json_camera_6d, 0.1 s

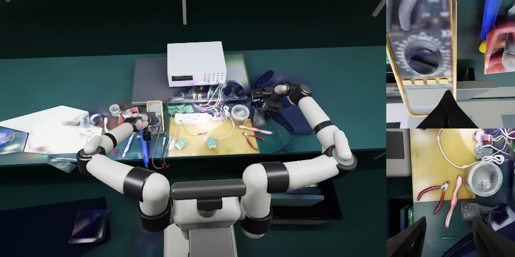R 325 -98 1097, -34 44 83, -5 -89 45, 52. L -242 -62 1253, -5 -18 98, -100 6 -4, 0. Camera 1169, 0 -51 -86
{"right": {"position": [0.325, -0.098, 1.097], "rotation": [-0.941, -0.114, -0.320, -0.046, -0.891, 0.452], "gripper": 0.052}, "left": {"position": [-0.242, -0.062, 1.253], "rotation": [0.049, 0.982, 0.182, -0.998, 0.056, -0.037], "gripper": 0.000}}

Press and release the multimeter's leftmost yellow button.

{"right": {"position": [0.325, -0.098, 1.097], "rotation": [-0.941, -0.114, -0.320, -0.046, -0.891, 0.452], "gripper": 0.052}, "left": {"position": [-0.238, -0.064, 1.256], "rotation": [0.048, 0.982, 0.181, -0.998, 0.055, -0.035], "gripper": 0.000}}
